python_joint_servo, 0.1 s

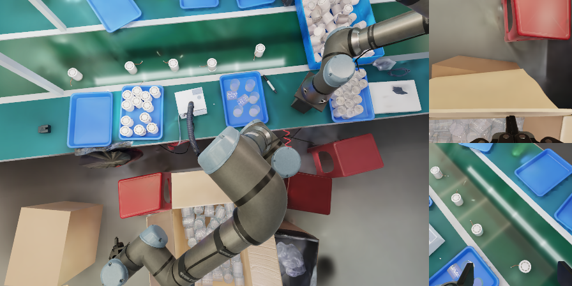R joints -73 -53 -112 -76 81 16, 375 -295 614, 49 -1 -87, -3 -100 -1, 87. L joints -15 -117 -94 -63 93 37, 273 789 264, -7 -5 -100, 62 -79 0, 0. Camera 197 432 1216, 9 -15 -98, -84 -54 0
right.servo_j([-1.269, -0.929, -1.960, -1.334, 1.417, 0.282])
right.gripper.move(0.087)
left.servo_j([-0.262, -2.044, -1.640, -1.095, 1.623, 0.637])
left.gripper.move(0.000)

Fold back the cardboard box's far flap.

left.servo_j([-0.270, -2.013, -1.669, -1.094, 1.636, 0.627])
